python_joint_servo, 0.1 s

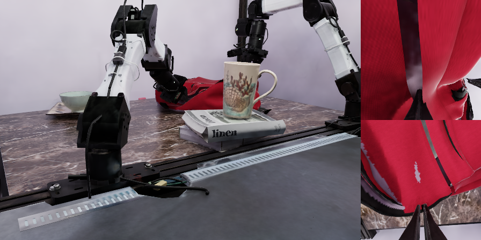R joints 9 121 114 -83 -12 -75, 403 -326 132, -2 22 -98, 99 -16 -6, 9. L joints -39 143 112 -14 24 -60, 449 -53 41, 25 -73 -64, 8 -65 76, 0. Camera -552 563 269, 83 -49 -25, -51 -86 -1
right.servo_j([0.149, 2.107, 1.989, -1.443, -0.207, -1.309])
right.gripper.move(0.009)
left.servo_j([-0.688, 2.494, 1.953, -0.237, 0.414, -1.049])
left.gripper.move(0.000)

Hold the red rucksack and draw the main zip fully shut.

right.gripper.move(0.000)
left.servo_j([-0.688, 2.495, 1.959, -0.248, 0.421, -1.041])
